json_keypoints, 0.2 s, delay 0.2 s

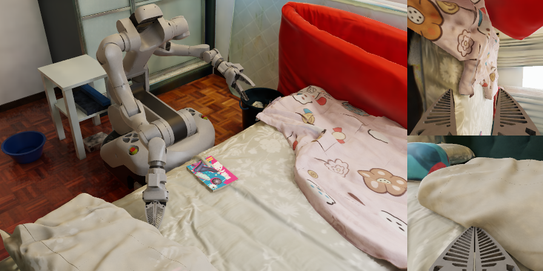R 724 -509 442, 64 -55 -53, -66 -75 -1, 0. L 308 448 524, 93 1 -36, 36 0 93, 99. Camera 1585 -1026 1550, -62 55 -56, 66 75 0
{"right": {"points": [646.4, -442.8, 505.5, 730.3, -501.8, 442.4, 717.2, -516.9, 442.2]}, "left": {"points": [195.6, 446.8, 566.8, 328.8, 447.7, 579.4, 286.6, 447.4, 468.6]}}

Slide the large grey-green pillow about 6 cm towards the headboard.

{"right": {"points": [644.5, -492.1, 504.4, 727.8, -551.3, 440.6, 714.6, -566.3, 440.5]}, "left": {"points": [195.5, 446.6, 566.9, 329.0, 447.5, 580.2, 286.4, 447.2, 468.3]}}
